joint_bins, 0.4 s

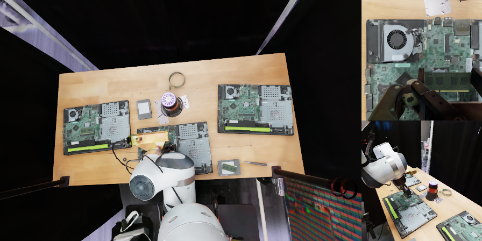R joints -18 15 34 -146 -87 171 -95, 427 201 79, 33 6 -94, 22 -98 1, 66. Camera 424 58 861, 16 10 -98, 13 -99 -8

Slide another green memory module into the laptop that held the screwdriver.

131 139 126 132 94 123 159 144
